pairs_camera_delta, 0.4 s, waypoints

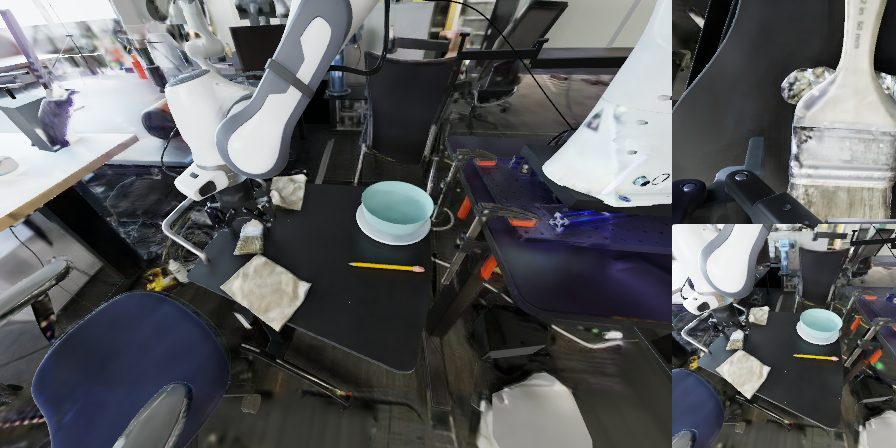R -216 24 596, 2 72 70, 99 -11 8, 78. Camera 437, -2 -71 -70

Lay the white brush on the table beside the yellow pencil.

position x=+1 y=-2 z=+0 rotation rx=-0.2 ry=+0.1 rz=-0.2 grip=-39
